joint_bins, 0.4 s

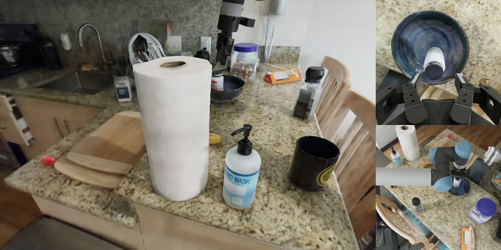R joints -183 -38 42 -97 -82 107, 848 127 167, 6 15 -99, -94 34 -1, 54. Camera 163 613 386, 77 -37 -53, -45 -89 -3

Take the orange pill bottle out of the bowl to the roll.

127 132 121 132 128 128 222
